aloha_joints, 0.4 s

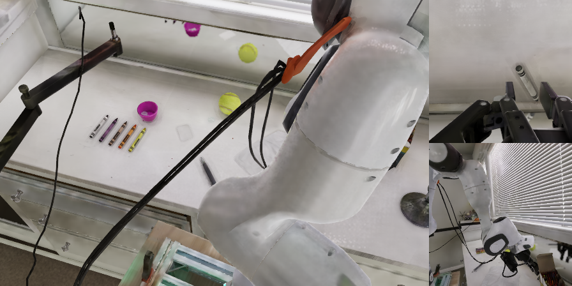R joints -20 23 11 -147 -8 199 -7, 553 -45 52, 50 3 -86, -7 100 -1, 33. Camera -219 -1 846, 56 24 -79, 40 -92 0
[-0.351, 0.394, 0.200, -2.570, -0.132, 3.481, -0.114, 0.37]

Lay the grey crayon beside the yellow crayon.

[-0.300, 0.506, 0.174, -2.480, -0.080, 3.504, -0.151, 0.38]
